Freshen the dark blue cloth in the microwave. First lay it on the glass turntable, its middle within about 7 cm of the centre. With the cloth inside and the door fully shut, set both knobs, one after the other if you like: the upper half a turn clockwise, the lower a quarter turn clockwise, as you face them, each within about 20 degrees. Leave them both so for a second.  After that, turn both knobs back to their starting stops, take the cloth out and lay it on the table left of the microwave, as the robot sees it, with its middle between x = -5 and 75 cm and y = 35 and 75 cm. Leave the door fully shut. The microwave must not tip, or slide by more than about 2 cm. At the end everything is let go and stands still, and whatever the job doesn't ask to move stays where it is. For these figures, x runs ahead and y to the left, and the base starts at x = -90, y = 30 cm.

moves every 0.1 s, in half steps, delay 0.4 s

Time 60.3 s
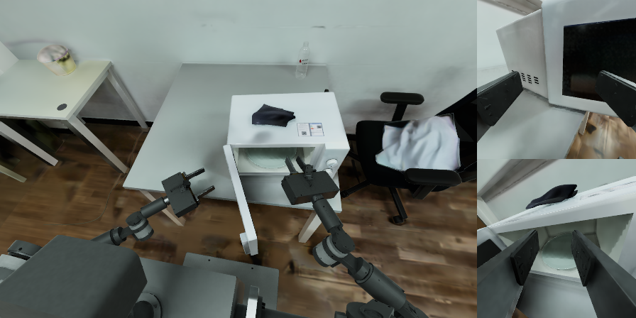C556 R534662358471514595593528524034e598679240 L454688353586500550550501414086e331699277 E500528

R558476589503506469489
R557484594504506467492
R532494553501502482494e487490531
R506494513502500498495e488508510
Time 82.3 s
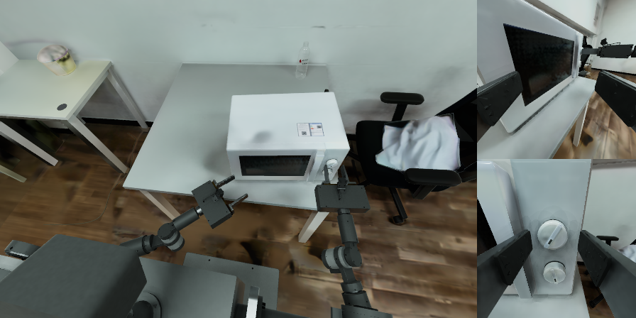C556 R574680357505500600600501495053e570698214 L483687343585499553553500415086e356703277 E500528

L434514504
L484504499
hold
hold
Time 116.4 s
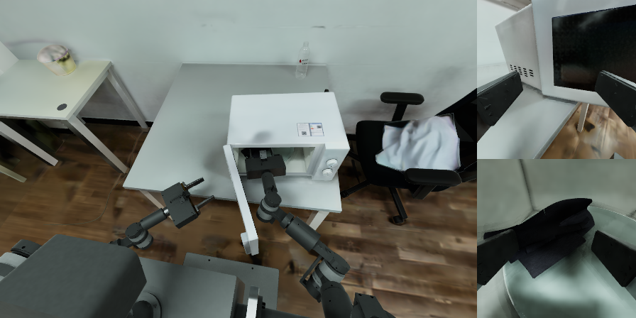C556 R508703394490536593599501510086e559686271 L453692345585500553553500415086e333701264 E500528

R535502482500494498500
R530502487500496500500
R521502490500496500500
R515502493
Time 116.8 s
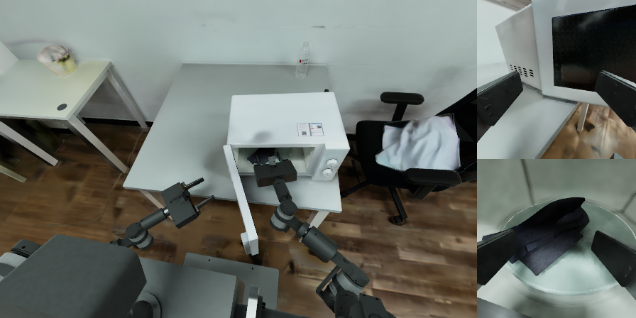C556 R515703387484536592599501517086e570688264 L453692345585500553553500415086e333701264 E500528

R508502497
hold
hold
hold
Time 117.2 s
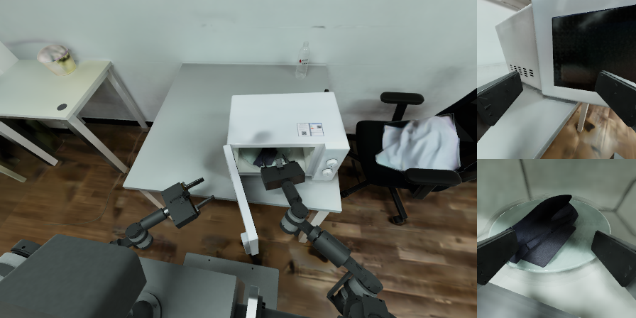C556 R521704384481536591598500520086e577687261 L453692345585500553553500415086e333701264 E500528

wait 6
R504498499
R510498498500504500500
R519500495500510500500
R527500493498514500500
R529500493498514500500
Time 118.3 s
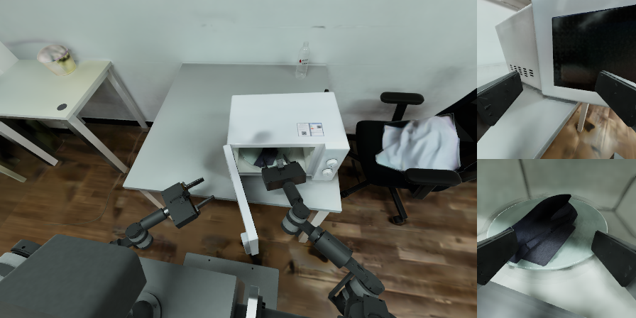C556 R521704384481536591598500521086e577687260 L453692345585500553553500415086e333701264 E500528

R529500491500514502500
R525500492500512502500
R521500494500510500500
R514500498500506500500
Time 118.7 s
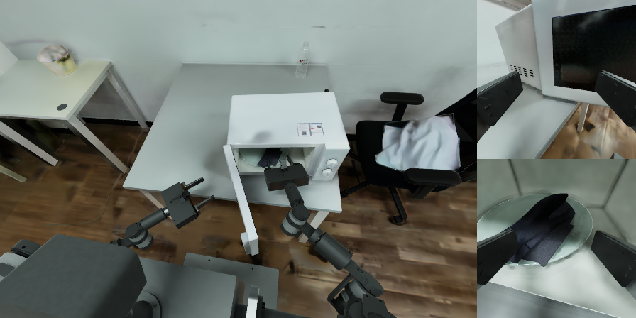C556 R526704382488537592599500513086e577688259 L453692345585500553553500415086e333701264 E500528

R506500497500504500500
R504492499
R500486500
R500486500
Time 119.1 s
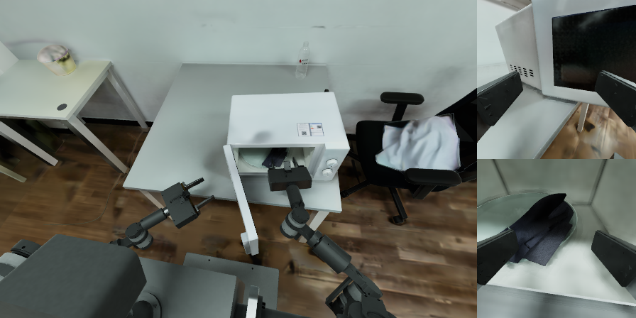C556 R531704381495537593600501505086e576689257 L453692345585500553553500415086e333701264 E500528

R500486500
R498468502502500500500
R495450505
R479460520504502501500
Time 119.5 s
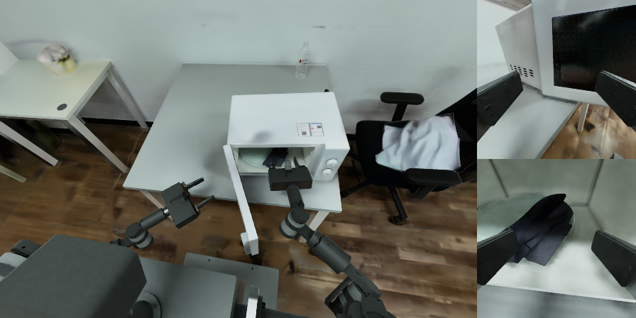C556 R532703381496537593600501504086e575689257 L453692345585500553553500415086e333701264 E500528

R467476534504504501500e457500534
R456488540504504501500
R453494543504504501500
R472494525
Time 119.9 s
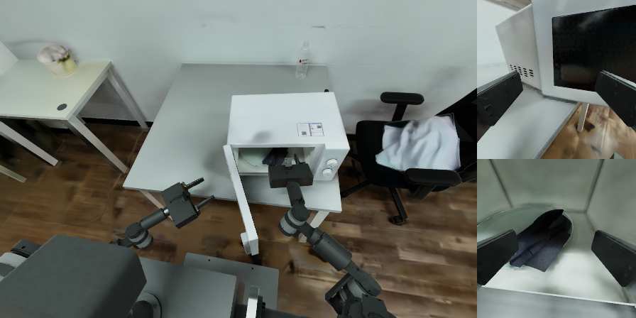C556 R531696382497537593600500503086e575688260 L453692345585500553553500415086e333701264 E500528

R489496508
R498498500
hold
hold
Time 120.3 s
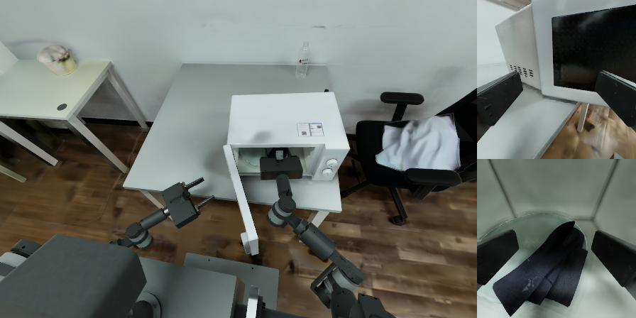C556 R523695389499535594600500501086e566688267 L453692345585500553553500415086e333701264 E500528

R502506524496506489500
R506514546494512477500
R503512552491512471500
R501512551487514470500
R500510547485514472500
R499508541483512473500
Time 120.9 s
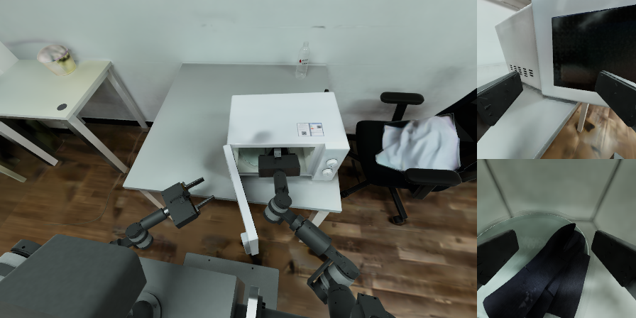C556 R524696393505536593600495497086e562685271 L453692345585500553553500415086e333701264 E500528

R499512527491506483500
R497514515497500494500
R499512506
R500504502
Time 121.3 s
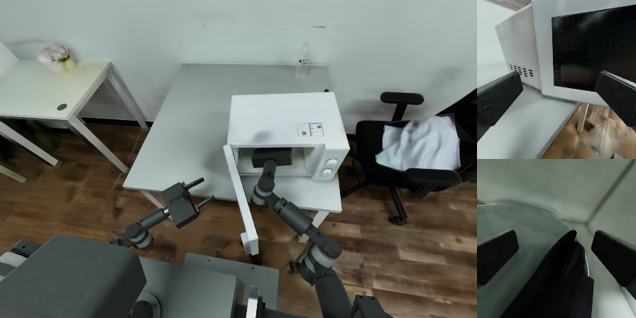C556 R525699403522543588595472489086e551677283 L453692345585500553553500415086e333701264 E500528

hold
hold
hold
hold
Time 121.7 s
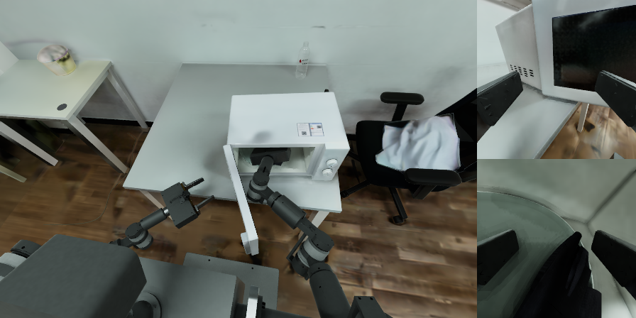C556 R525702406526544586594466489086e546674286 L453692345585500553553500415086e333701264 E500528

R500502500
R500504500
R498504500
R498506500
R500506500
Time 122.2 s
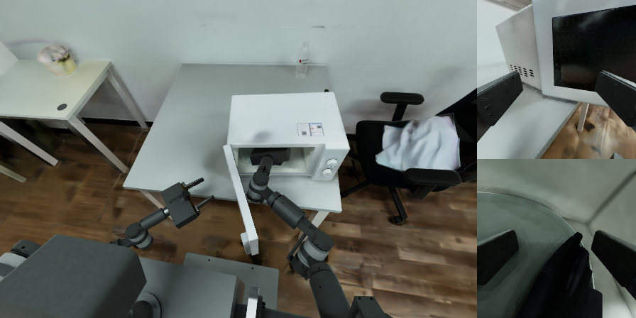C556 R525702407526544586594467489086e545674286 L453692345585500553553500415086e333701264 E500528

R500506500
R500506500
R500506500e509492505
R500500500
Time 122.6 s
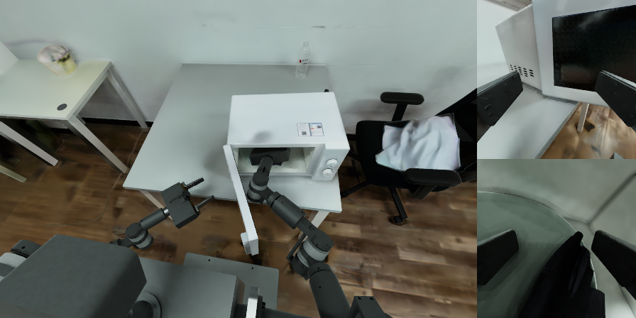C556 R525703407526544586594467489086e545674286 L453692345585500553553500415086e333701264 E500528

R500500500
hold
R500500500
R502498500
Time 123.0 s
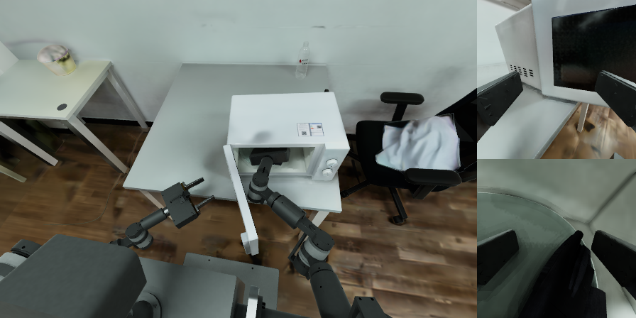C556 R525703407526543586594467488086e546673287 L453692345585500553553500415086e333701264 E500528

hold
hold
hold
hold
hold
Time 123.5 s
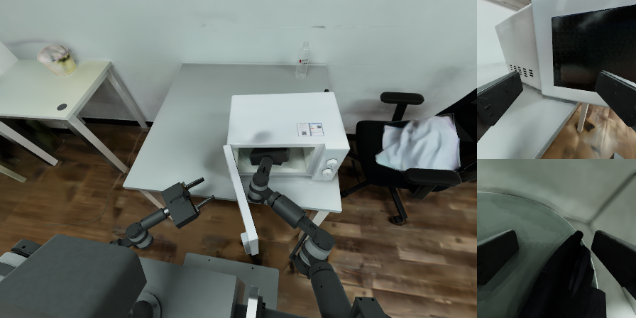C556 R525703407526544586594467489086e546673287 L453692345585500553553500415086e333701264 E500528

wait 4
R500502500
R500504500
hold
R504502499
R508502499
R512502498
R510502498
R510500498
R510500498
R510502498
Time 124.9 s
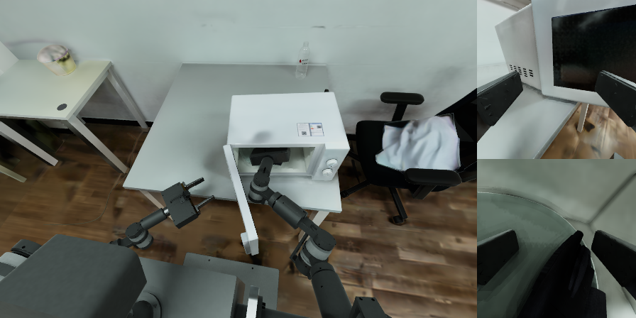C556 R525703407525543587594468489086e547673287 L453692345585500553553500415086e333701264 E500528

R508502499
R506500499
R506500499
R508502499
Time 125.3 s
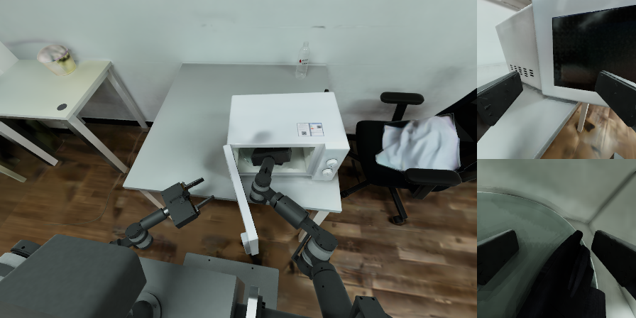C556 R526703407525543587594468490086e549673286 L453692345585500553553500415086e333701263 E500528

R508502499
R508502499
R510502498e513494502
R508502499e511494502
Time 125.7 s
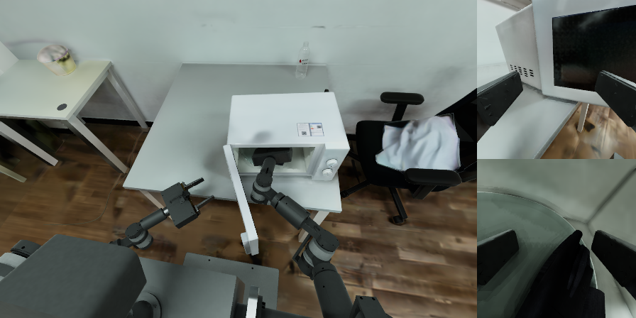C556 R527703407525543587594468490086e550674286 L453692345585500553553500415086e333701263 E500528

R508502499
R506502499
R508502499
R506500499
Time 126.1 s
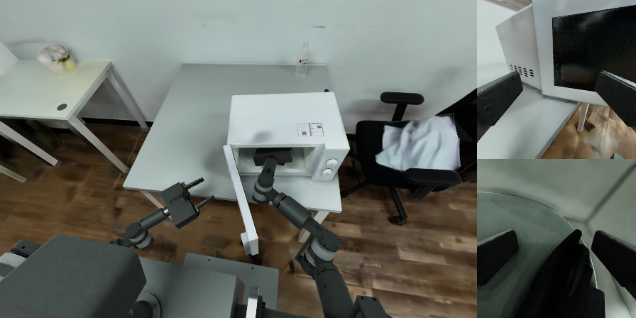C556 R528703406524543587594468489086e551674286 L453692345585500553553500415086e333701263 E500528

R506500499
R504502499
R504502499
hold
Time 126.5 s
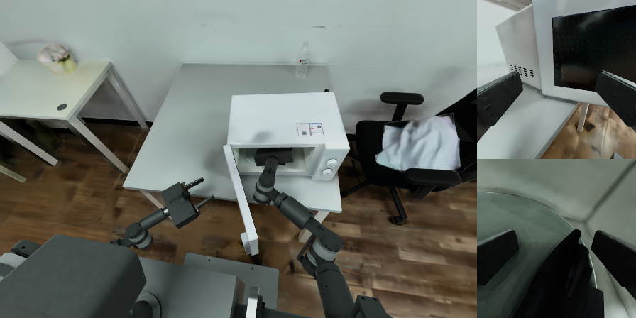C556 R529703406524543587594468489086e552673286 L453692345585500553553500415086e333701263 E500528

hold
hold
R500500500
hold
R500498500
R500498498
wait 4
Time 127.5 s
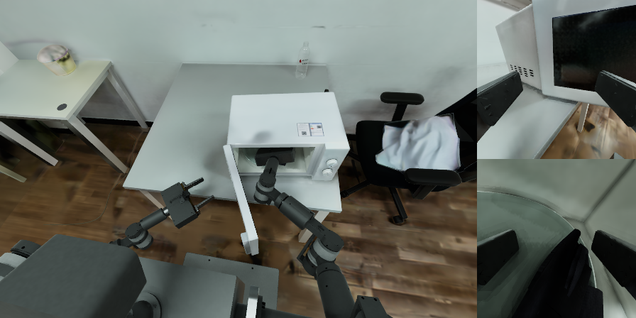C556 R530703406525544587594468489086e552673286 L453692345585500553553500415086e333701263 E500528

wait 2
R502488500502502502500
R502476498503502504500
R504474489511510518500
R509478482522518531500
R514486477520520535500
R516492473519520537500
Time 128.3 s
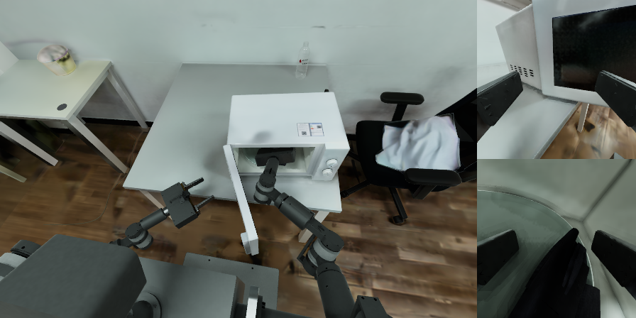C556 R530702405526544586594467489086e553674286 L453692345585500553553500415086e333701263 E500528

R517498469517520540500
R520502466517518540500
R518510477514514532500
R518520485508510525500
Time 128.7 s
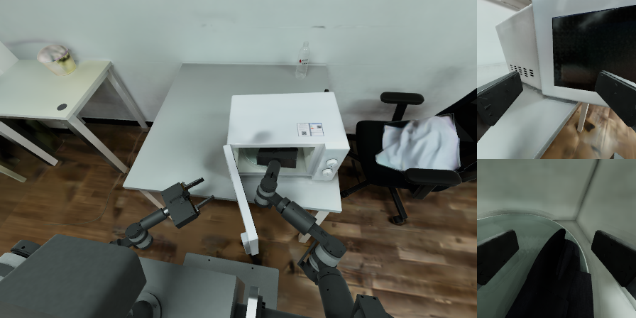C556 R532698402527539588596487476086e554677283 L453692345585500553553500415086e333701263 E500528

R511520496505506517500
R509520503504504511500
R497512505500500500500
R486508502496496489500
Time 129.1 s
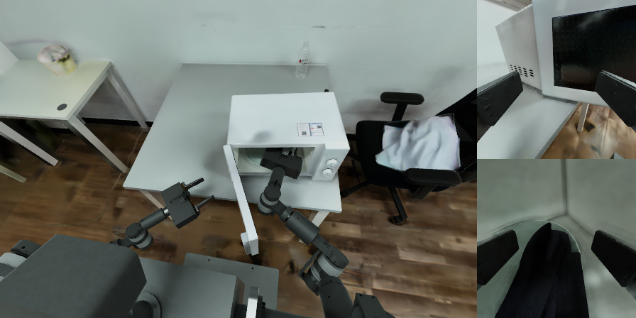C556 R537699396529536589591519463086e556683276 L453692345585500553553500415086e333701264 E500528

R484506503495494485500
R482504503496494487500
R484504503495494485500
R484506503495492483500
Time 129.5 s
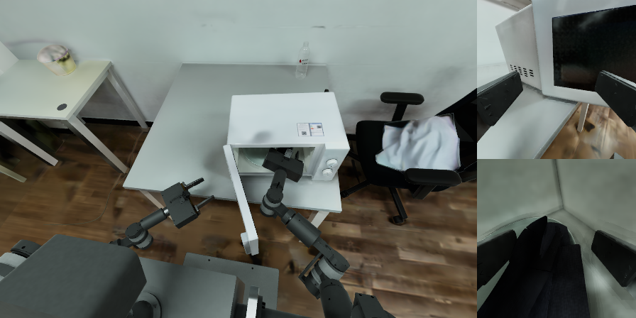C556 R538703396529536589589523462086e557685274 L453692345585500553553500415086e333701264 E500528

R484506503495492483500
R484506503495492483500
R492502501498496490500
hold
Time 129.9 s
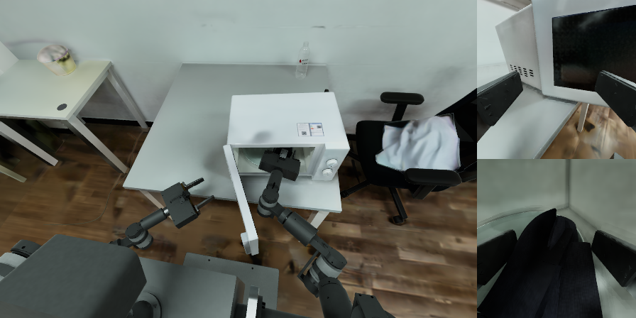C556 R535705396529536589593511465086e555684276 L453692345585500553553500415086e333701264 E500528

hold
hold
hold
R504502499
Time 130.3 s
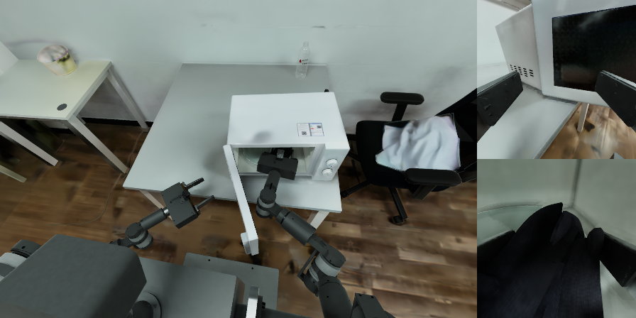C556 R533706397529536589595500469086e554683277 L453692345585500553553500415086e333701264 E500528

R508504497
R511502496500500500494
R513502496500500500494
R515500495500500500488
R515500495500500500488
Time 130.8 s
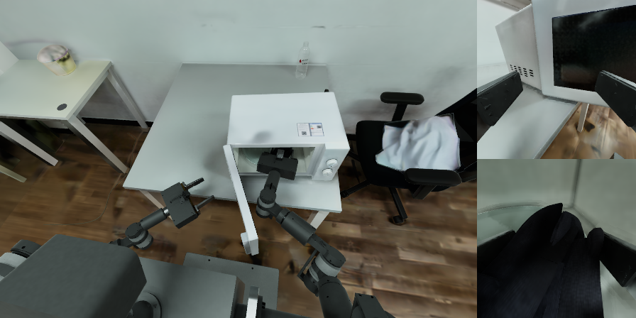C556 R533706397529536589595501469086e555683276 L453692345585500553553500415086e333701264 E500528

R513500496500500500488
R513502496500500498488
R513500496500500498488
R511500496500500500488
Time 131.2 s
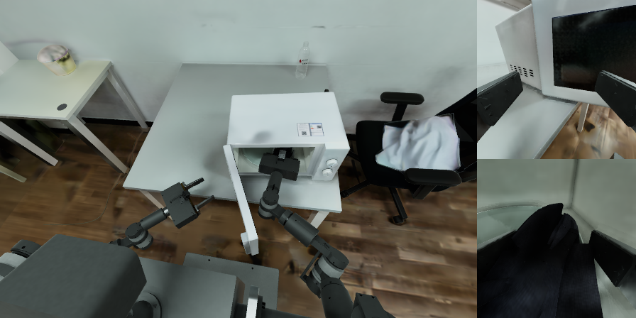C556 R535706396528535589595501470076e557684275 L453692345585500553553500415086e333701264 E500528

R508502499498500500488
R508504499498500500488
R504504497500500500488
R502504498500502500488
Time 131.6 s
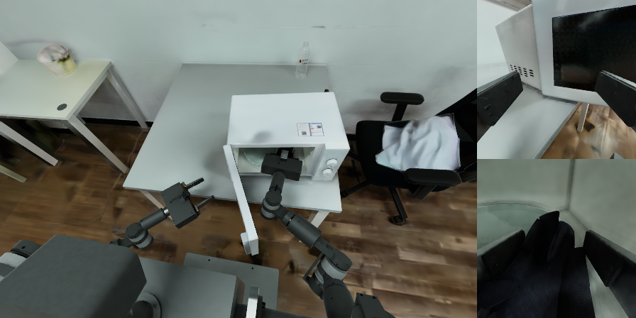C556 R537705395528534590595501470064e559684274 L453692345585500553553500415086e333701264 E500528

R502504498498502500488
R502506498498500500488
R502506498498500500488
R502506498498500500488
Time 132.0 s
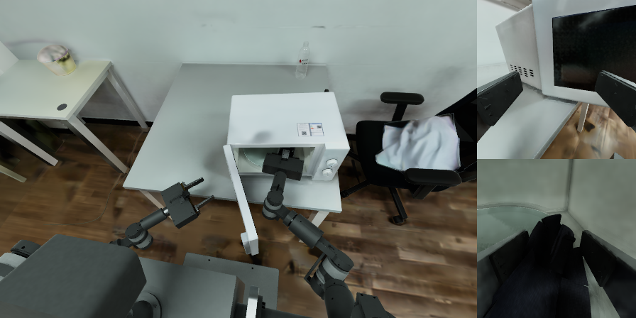C556 R538704395528534590595501470057e560684274 L453692345585500553553500415086e333701263 E500528

R502506498498500500488
R500506500498500502488
R502508498498502502488
R501512496496502503504
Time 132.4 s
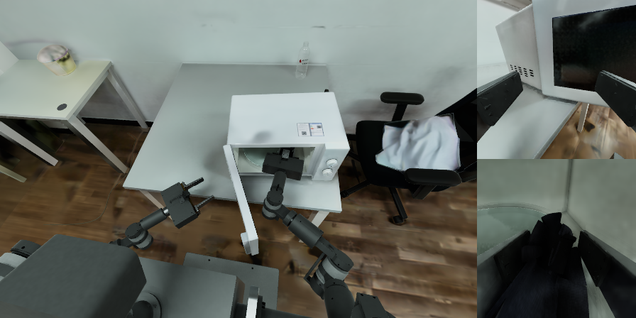C556 R538703395528534590595501470052e560684274 L453692345585500553553500415086e333701263 E500528

R500504498
R502506498
R499490496
R499474494
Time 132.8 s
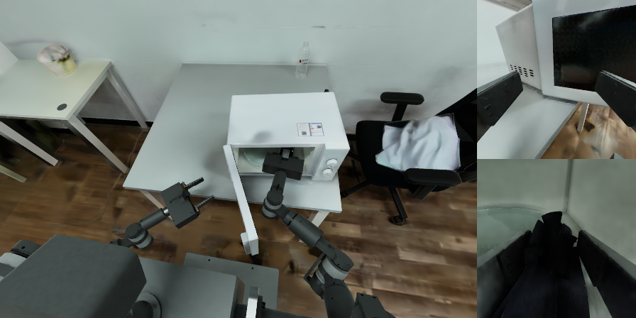C556 R538703395528534590595501470050e559684274 L453692345585500553553500415086e333701263 E500528

R492470479502492500500
R484470466504484499500
R480480455504480499500
R473484450504478499500
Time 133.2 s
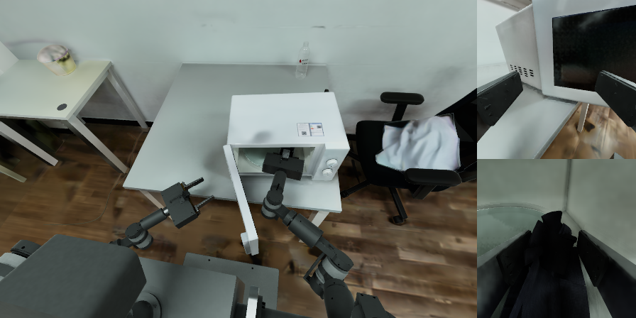C556 R538703395528535589595501469050e560684274 L453692345585500553553500415086e333701263 E500528

R487494470502488498500
R499500492
hold
hold
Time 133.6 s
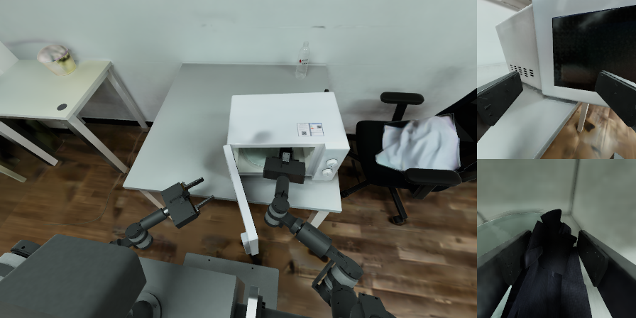C556 R534698387518533593598501481050e566686269 L453692345585500553553500415086e333701263 E500528

hold
hold
hold
hold
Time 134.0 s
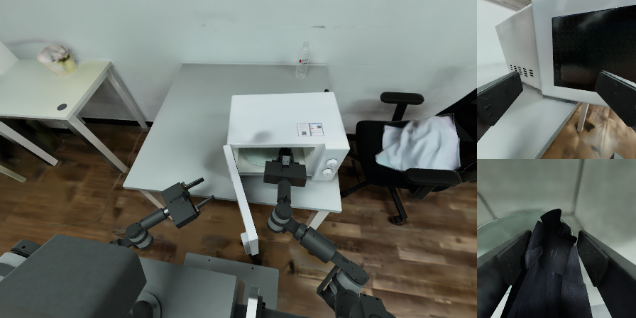C556 R533697384515533593599501484050e569687266 L453692345585500553553500415086e333701264 E500528

hold
hold
hold
hold
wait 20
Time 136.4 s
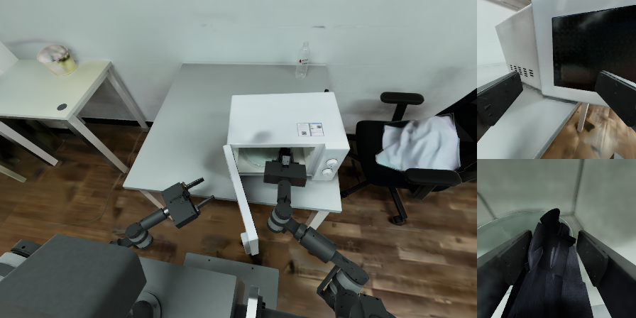C556 R533697384515533593599501484049e569687266 L453692345585500553553500415086e333701264 E500528

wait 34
R500498500500500500508
hold
hold
hold
hold
hold
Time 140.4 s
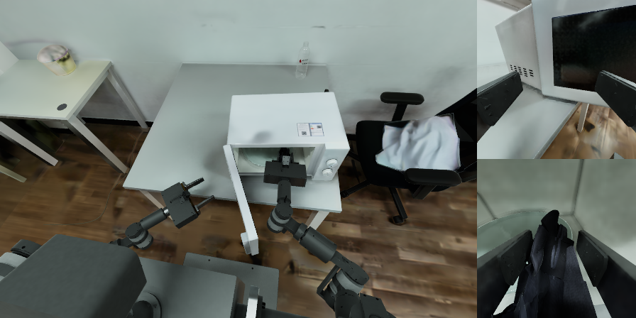C556 R533697384515533593599501484049e569687266 L453692345585500553553500415086e333701264 E500528

hold
hold
hold
hold
